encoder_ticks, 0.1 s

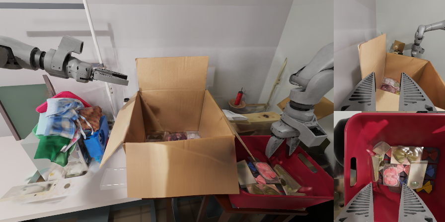R joints 87 -64 -151 -93 -36 68 42, 435 -448 185, 2 -15 -99, -4 99 -15, 74. L joints -55 82 98 -89 -74 18 -70, 564 198 470, 26 -90 -35, -95 -30 7, 68. Base. Camera 49 27 653, 84 0 -54, 0 -100 -1
3036,1315,324,991,1638,2819,2529,74,1428,2976,3165,1038,1207,2249,1252,68,0,0,2048

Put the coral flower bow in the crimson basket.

3101,1329,302,997,1694,2853,2567,76,1428,2976,3165,1038,1207,2249,1252,68,0,0,2048
